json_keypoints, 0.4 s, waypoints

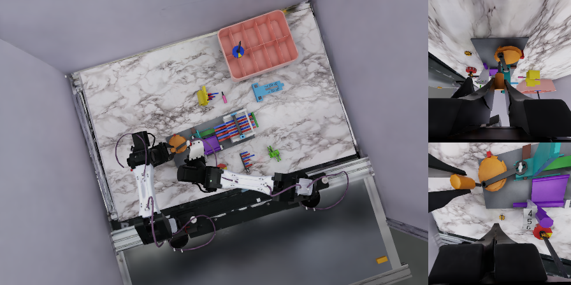R 232 150 101, 49 25 -83, 0 -96 -29, 0. L 313 213 115, 2 -27 -96, 100 8 0, 20. Camera 228 49 1462, 5 -1 -100, -29 -96 0
{"right": {"points": [172.5, 120.1, 201.1, 231.8, 159.7, 104.1, 231.9, 140.5, 98.4]}, "left": {"points": [310.6, 245.4, 230.7, 332.8, 214.9, 115.1, 293.3, 211.8, 115.1]}}

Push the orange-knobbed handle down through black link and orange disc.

{"right": {"points": [172.7, 119.9, 201.2, 231.9, 159.6, 104.1, 231.9, 140.5, 98.4]}, "left": {"points": [311.0, 245.2, 231.1, 323.3, 212.3, 115.9, 303.4, 210.7, 116.0]}}
